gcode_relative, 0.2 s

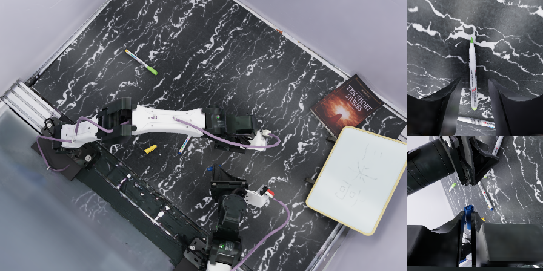R 235 -128 139, 70 46 -54, -35 -44 -83, 12. L 340 -88 30, 17 -31 -93, -88 -47 -1, 41. Camera 159 -132 1101, 13 11 -99, 64 -77 0

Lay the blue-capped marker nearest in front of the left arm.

T1 G91 G1 X0.0 Y0.0 Z0.0 A0.0 B0.0 C0.0 S0.0
T2 G91 G1 X-0.2 Y0.2 Z-1.9
